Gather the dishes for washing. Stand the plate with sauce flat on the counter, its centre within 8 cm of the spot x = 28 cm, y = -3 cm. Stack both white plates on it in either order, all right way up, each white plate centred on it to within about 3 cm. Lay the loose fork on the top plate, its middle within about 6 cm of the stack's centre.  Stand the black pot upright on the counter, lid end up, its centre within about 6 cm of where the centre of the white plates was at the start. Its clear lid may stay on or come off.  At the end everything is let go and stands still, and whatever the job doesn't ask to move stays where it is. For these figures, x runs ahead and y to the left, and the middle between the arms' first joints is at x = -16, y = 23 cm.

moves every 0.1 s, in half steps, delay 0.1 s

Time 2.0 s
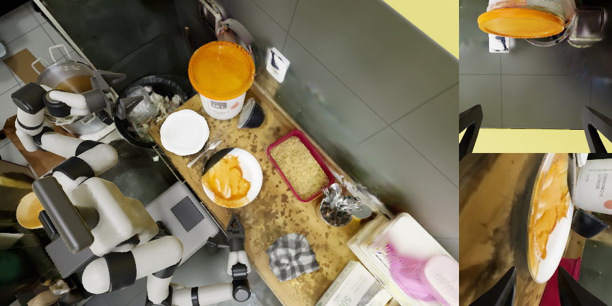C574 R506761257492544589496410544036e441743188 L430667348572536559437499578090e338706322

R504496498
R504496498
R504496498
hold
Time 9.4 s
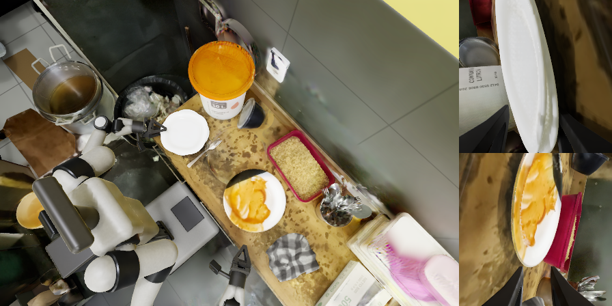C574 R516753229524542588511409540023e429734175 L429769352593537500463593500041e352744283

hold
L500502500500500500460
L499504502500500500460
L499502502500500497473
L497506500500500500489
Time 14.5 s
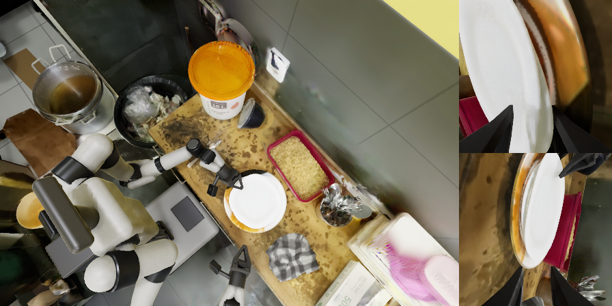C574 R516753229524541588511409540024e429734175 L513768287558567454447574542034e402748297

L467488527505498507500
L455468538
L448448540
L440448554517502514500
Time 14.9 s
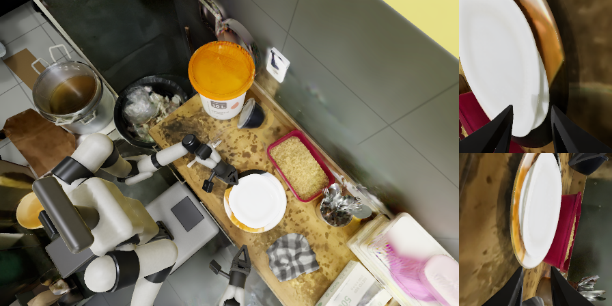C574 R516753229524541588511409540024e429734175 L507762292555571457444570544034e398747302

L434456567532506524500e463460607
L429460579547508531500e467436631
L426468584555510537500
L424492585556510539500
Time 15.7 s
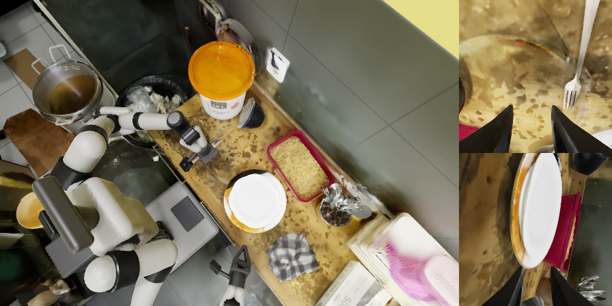C574 R516753229524541588511409540024e429734175 L481753319519598504436510576034e387718341

L461548551509498508500
L478530526e477480509
L485518511e488482508
L492506506
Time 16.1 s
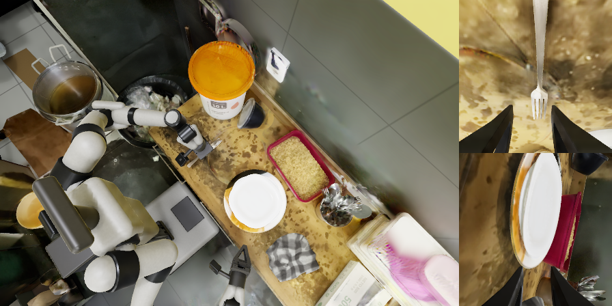C574 R516753229524541588511409540024e429734175 L475760326514598510437501577034e383712344

L497500510
L498502509
L498502509
L498502506
hold
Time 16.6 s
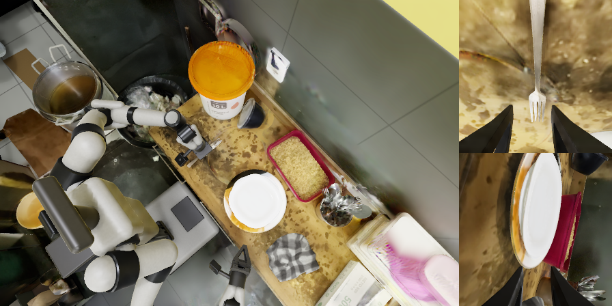C574 R516753229524541588511409540024e429734175 L474760327514599510436501577034e382711344

hold
hold
hold
L503528505
L507554511
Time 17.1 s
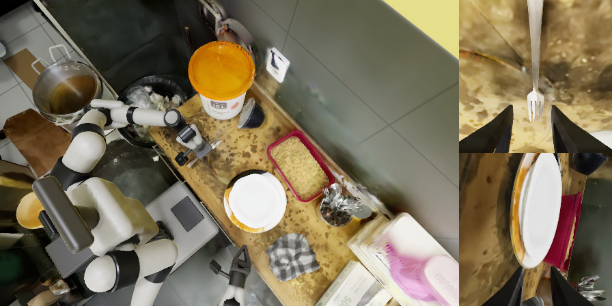C574 R516753229524541588511409540024e429734175 L474761328514598511436500576034e382711344

L501566508497498503500
L501556496e507500498
L502542494e506488505
L501530498
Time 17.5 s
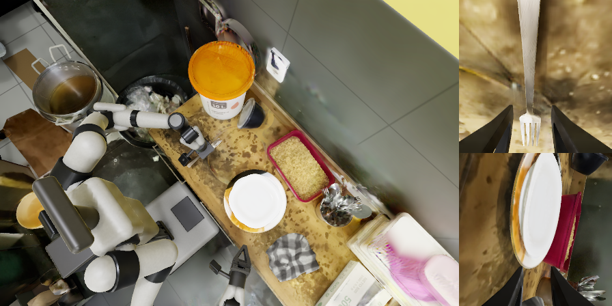C574 R516753229524541588511409540024e429734175 L475772329513599510435501576034e383714343

L504510508
L501504498
hold
hold
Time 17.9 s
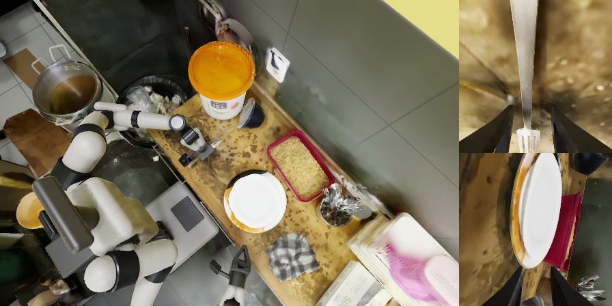C574 R516753229524541588511409540024e429734175 L475775330513599511434500576034e383713343

L500500497500500500466
L500500497500500500466
L500500497500500500480
L500500500500500500489
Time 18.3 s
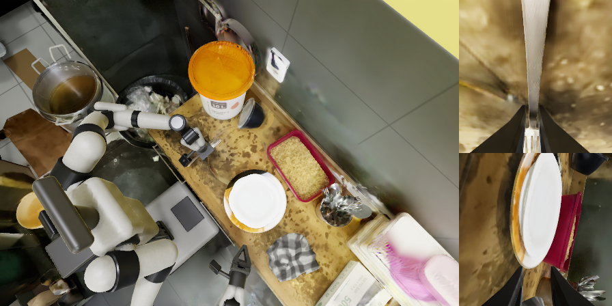C574 R516753229524541588511409540024e429734175 L475775330513599511434500575012e383713343

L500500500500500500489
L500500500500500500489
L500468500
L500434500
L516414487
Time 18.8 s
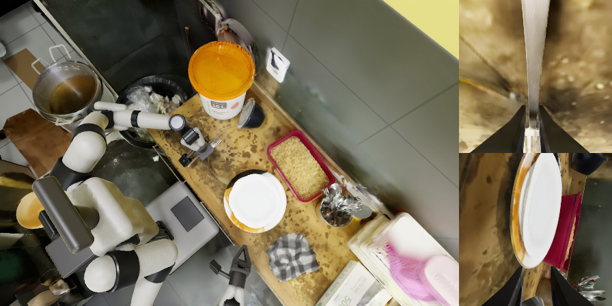C574 R516753229524541588511409540024e429734175 L475772329513599510434501575012e384712343

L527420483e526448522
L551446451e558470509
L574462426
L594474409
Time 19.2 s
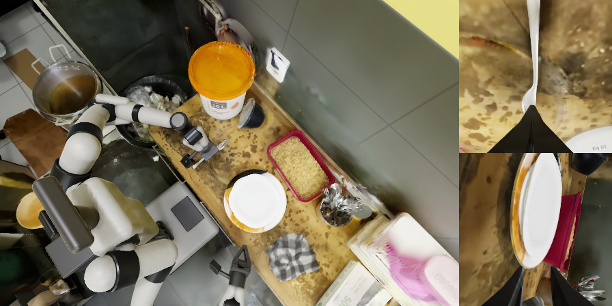C574 R516753229524541588511409540024e429734175 L482759324513598512434500575000e391705346

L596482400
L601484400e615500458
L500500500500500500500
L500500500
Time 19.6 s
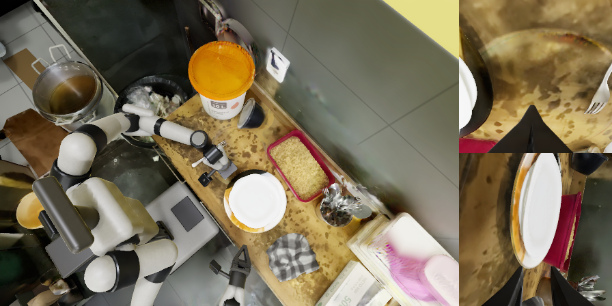C574 R516753229524541588511409540024e429734175 L498757305513599510435501576000e409709339

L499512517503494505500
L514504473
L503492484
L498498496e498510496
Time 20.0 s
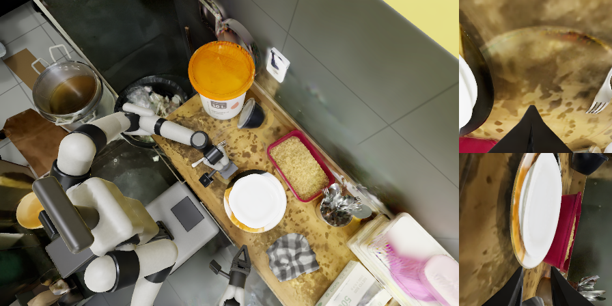C574 R516753229524541588511409540024e429734175 L498758307512599511433500574000e410709340

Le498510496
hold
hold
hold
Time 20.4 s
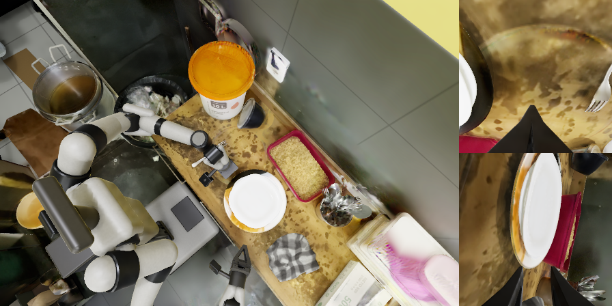C574 R516753229524541588511409540024e429734175 L498757307512599511433500574000e408709340

L465494520500504500534
L430488541498508499534
L404496566501508498526
L396506572501506498506e391424544
L418522549e419434529
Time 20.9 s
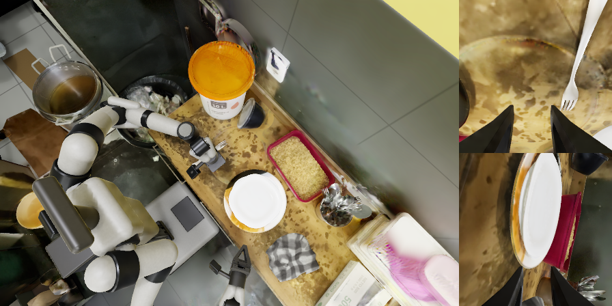C574 R516753229524541588511409540024e429734175 L485755314515598510438502579033e397705345

L447532539
L484516516
L493508502
hold
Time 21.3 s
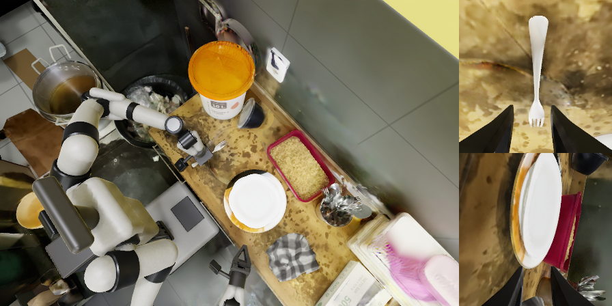C574 R516753229524541588511409540024e429734175 L475760320514599510438501579033e386697349

hold
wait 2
L505528504
L505554509
L501566508
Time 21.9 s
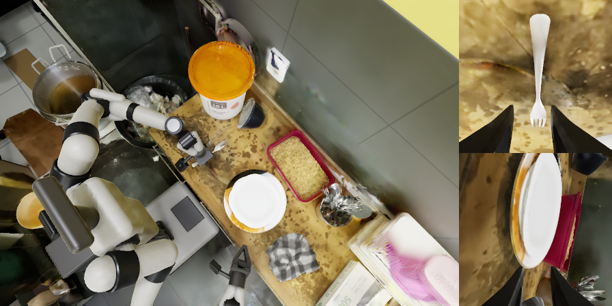C574 R516753229524541588511409540024e429734175 L476762321515598510439501579033e386699348

L500560503
L503544500
L501534498
L501518498
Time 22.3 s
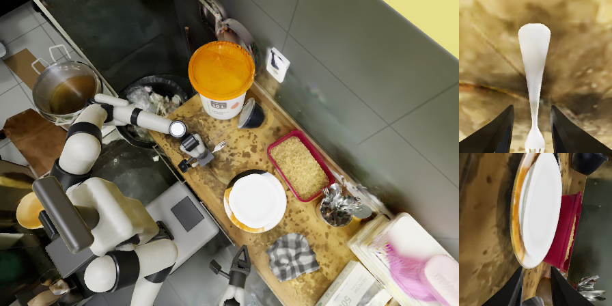C574 R516753229524541588511409540024e429734175 L476773322515598510439501579033e387704346

L500510497
hold
hold
hold
L497506503499502502487
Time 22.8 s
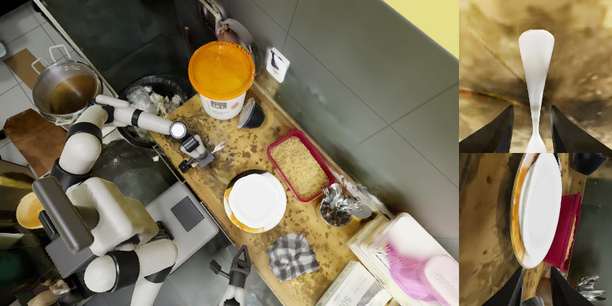C574 R516753229524541588511409540024e429734175 L476774322515598510439501579033e387705346

L496510505499502502487
L498508506500500500493
L500502503
hold
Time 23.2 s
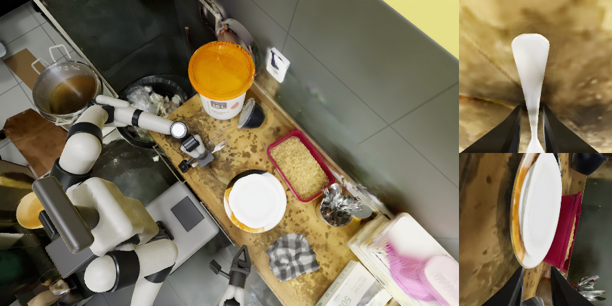C574 R516753229524541588511409540024e429734175 L476775322514599509440502580019e387705346

hold
L500500503500498500480
L500500503500498500480
L499502502500500500491
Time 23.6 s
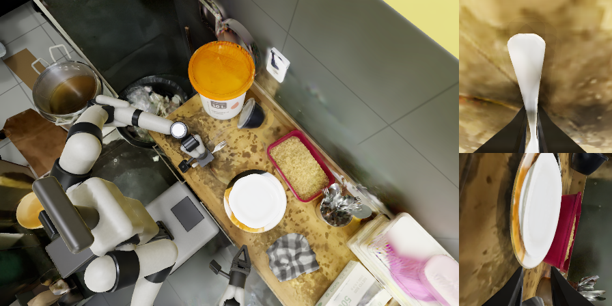C574 R516753229524541588511409540024e429734175 L475775322514599509440501580009e387705346

L500500500500500500491
L500500500500500500491
L500482500
L500462500
L504442498
L510430503
L512440505
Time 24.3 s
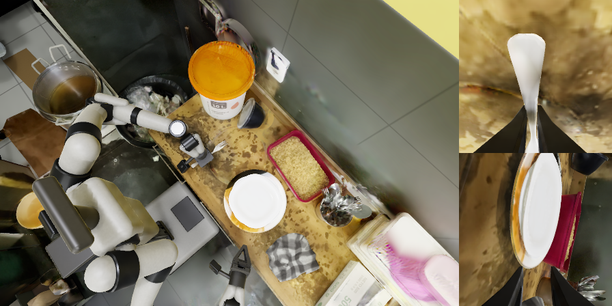C574 R516753229524541588511409540024e429734175 L476769321514599508440502580009e387703347

L512454502
L506474502
L505484504
L500492503
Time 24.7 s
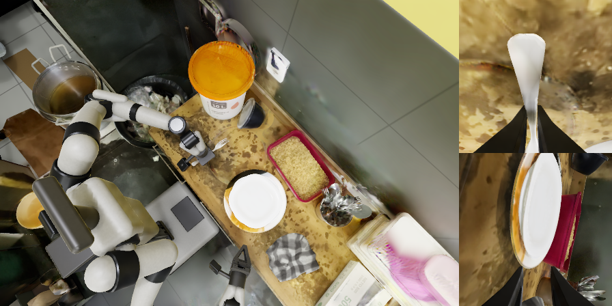C574 R516753229524541588511409540024e429734175 L477763321514599508440502580009e388699348

L500492503
L502492501
L503494503
L502496501
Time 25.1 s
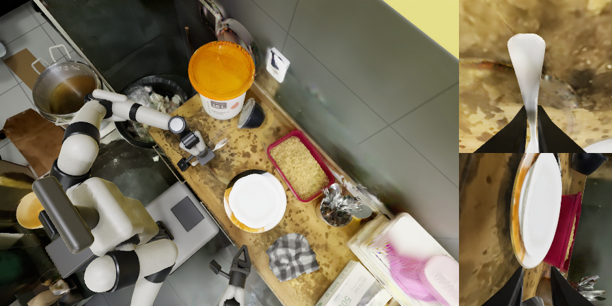C574 R516753229524541588511409540024e429734175 L477762321514599509440502580009e388699348

hold
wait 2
L523494472
L546488445
L575482406
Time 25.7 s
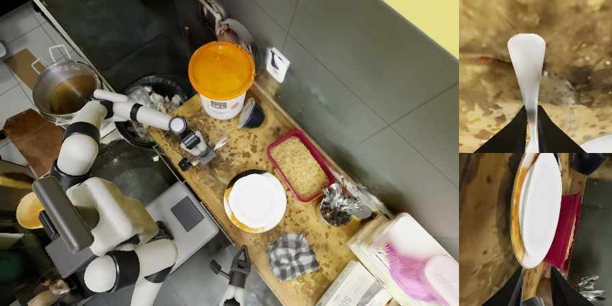C574 R516753229524541588511409540024e429734175 L479761320514598511439500579009e391700347

L584480393
L588482391e612508462
L589482392e612496455
L592486395
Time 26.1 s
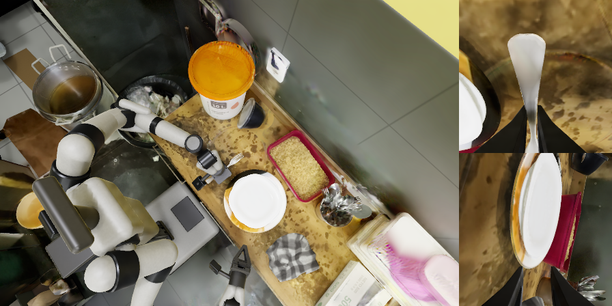C574 R516753229524541588511409540024e429734175 L495758299513599509439501579009e410705340

L592488392
L587496388
L585500388e599476418
L570508410e580466429
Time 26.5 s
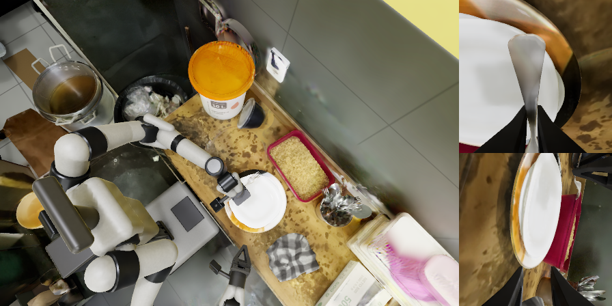C574 R516753229524541588511409540024e429734175 L512757279513599509439501579009e430705327

L557512428
L536524457
L517540480
L501550493e509490489
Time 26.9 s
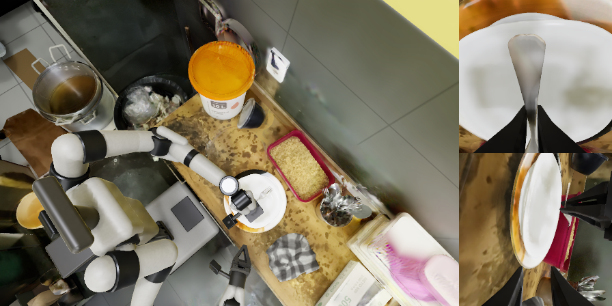C574 R516753229524541588511409540024e429734175 L522759267515599508439502579009e441702316

L498550496e506488492
L502524501
L507502498
L505498497
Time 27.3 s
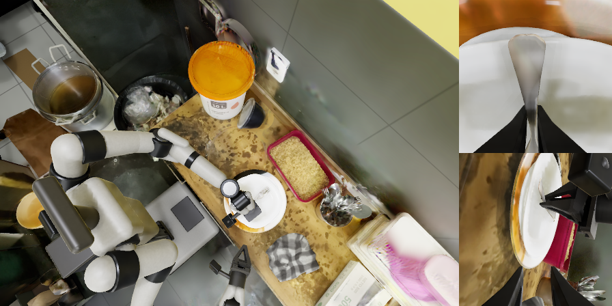C574 R516753229524541588511409540024e429734175 L521768268513599510439500579009e442701315

L504500495
L503500497
L503500497
hold
